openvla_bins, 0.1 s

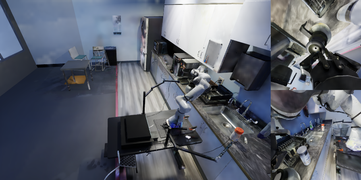R 952 -136 2101, -9 59 80, -68 55 -49, 22. Camera 1280, 0 -83 -56

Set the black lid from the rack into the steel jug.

128 128 128 128 128 128 0
